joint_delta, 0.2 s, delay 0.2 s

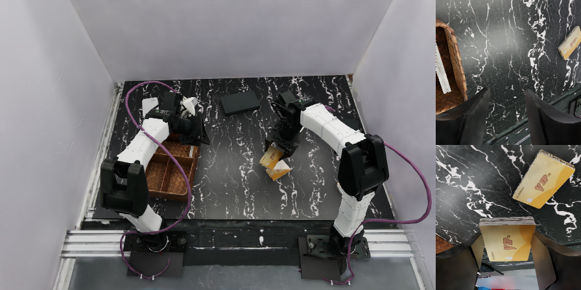R joints 25 108 89 -65 -7 58, 309 -105 108, 4 14 -99, -53 -84 -14, 54. L joints -10 90 70 -41 26 -17, 329 162 144, 34 -52 -78, -10 -85 52, 42. Camera -176 64 966, 51 4 -86, 4 -100 -3

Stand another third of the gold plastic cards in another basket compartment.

R541516602461457371486 L446486380717701320501
